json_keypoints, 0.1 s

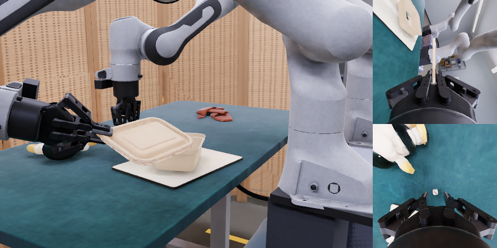R 563 227 55, 0 0 -100, 22 -97 0, 44. L 298 575 160, -68 -69 -25, -35 1 94, 8. Camera -232 1062 340, 56 -80 -22, -82 -57 0
{"right": {"points": [562.3, 226.9, 175.5, 555.4, 258.8, 55.6, 569.8, 196.1, 55.4]}, "left": {"points": [378.6, 658.6, 190.1, 292.6, 575.4, 173.3, 302.5, 575.1, 147.1]}}

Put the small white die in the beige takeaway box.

{"right": {"points": [562.2, 228.8, 167.5, 555.8, 260.3, 47.5, 569.3, 197.3, 47.5]}, "left": {"points": [378.5, 658.6, 190.2, 294.0, 575.3, 169.6, 301.1, 575.1, 150.9]}}
